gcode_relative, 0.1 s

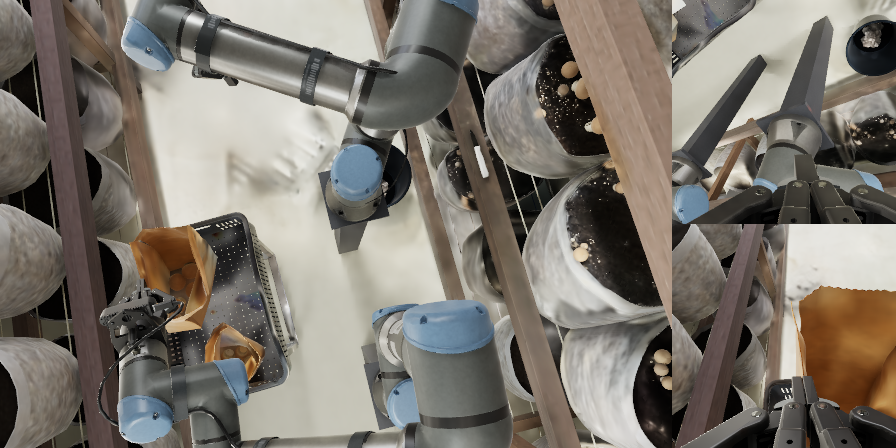R -480 103 1254, -17 74 -65, 98 7 -17, 2. L -221 476 1288, 26 -41 -88, 53 82 -22, 0. Camera -117 -30 2192, 4 18 -98, 97 -23 0

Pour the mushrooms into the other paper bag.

T1 G91 G1 X-2.9 Y-7.3 Z21.6 A0.0 B0.0 C0.0 S2.1
